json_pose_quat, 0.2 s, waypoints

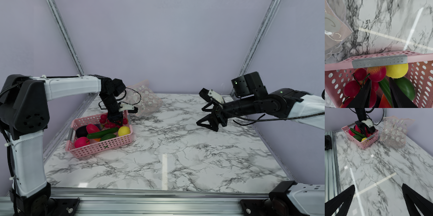R 272 -170 224, 35 69 -63, 89 -46 -1, 92. L 368 223 82, 3 -13 -99, -97 -26 1, 38. Camera -90 2 574, 76 -1 -65, 0 -100 2
{"right": {"position": [0.272, -0.170, 0.224], "rotation": [0.224, -0.774, -0.468, -0.364], "gripper": 0.092}, "left": {"position": [0.368, 0.223, 0.082], "rotation": [0.043, 0.792, -0.607, 0.050], "gripper": 0.038}}

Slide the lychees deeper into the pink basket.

{"right": {"gripper": 0.093}, "left": {"position": [0.367, 0.221, 0.087], "rotation": [0.045, 0.790, -0.610, 0.052], "gripper": 0.039}}
